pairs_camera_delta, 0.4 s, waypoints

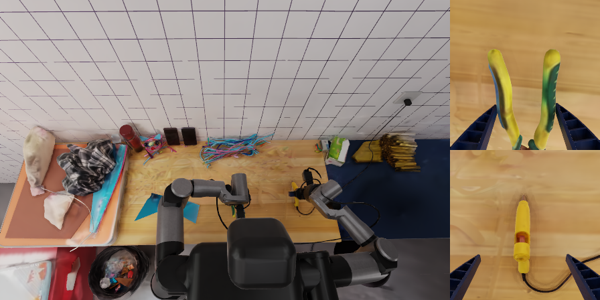R 396 224 1237, -2 12 99, 100 -4 3, 102. L 63 279 1246, -1 42 91, -99 15 -7, 67. Camera 1331, 1 -42 -91

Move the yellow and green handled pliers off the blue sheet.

R: rotation rx=+0.0 ry=+0.0 rz=+0.0 | L: position x=+60 y=+59 z=-45 rotation rx=-16.0 ry=+19.3 rz=-7.8 grip=-41
